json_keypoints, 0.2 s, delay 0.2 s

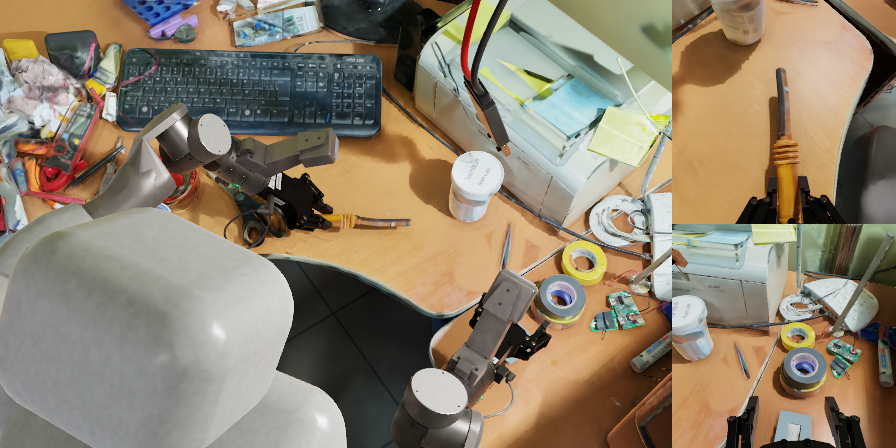R 401 -242 116, 85 -23 -48, -26 -97 2, 63. L 479 79 31, 22 -63 -74, -94 -34 1, 19. Camera -113 -193 1168, 45 19 -87, 39 -92 0
{"right": {"points": [299.4, -214.2, 173.4, 411.6, -202.3, 115.2, 390.3, -282.1, 116.4]}, "left": {"points": [452.5, 154.8, 120.8, 460.6, 72.5, 31.7, 497.1, 85.8, 31.2]}}

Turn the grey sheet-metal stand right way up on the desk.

{"right": {"points": [265.9, -193.1, 118.6, 379.4, -198.3, 62.3, 346.4, -273.7, 62.7]}, "left": {"points": [504.5, 221.0, 158.8, 516.6, 140.8, 69.4, 541.9, 148.9, 69.5]}}
